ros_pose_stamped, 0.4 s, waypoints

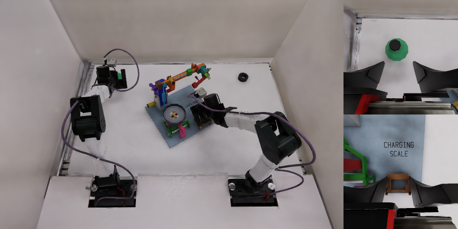R 348 -104 36, 58 34 -74, 51 -86 0, 64. L 547 353 74, 82 2 -57, 3 -100 1, 92. Camera -169 41 950, 50 1 -87, -1 -100 -1
right_pose: {position: {x: 0.3477, y: -0.1036, z: 0.0365}, orientation: {x: -0.900, y: -0.245, z: -0.347, w: 0.095}}
right_gripper: {position: 0.0640}
left_pose: {position: {x: 0.5466, y: 0.3530, z: 0.0740}, orientation: {x: -0.887, y: -0.014, z: -0.461, w: 0.004}}
left_gripper: {position: 0.0922}

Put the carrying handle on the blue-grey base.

right_pose: {position: {x: 0.3471, y: -0.1029, z: 0.0333}, orientation: {x: -0.903, y: -0.243, z: -0.342, w: 0.091}}
right_gripper: {position: 0.0600}
left_pose: {position: {x: 0.5466, y: 0.3530, z: 0.0737}, orientation: {x: -0.888, y: -0.013, z: -0.460, w: 0.004}}
left_gripper: {position: 0.0932}
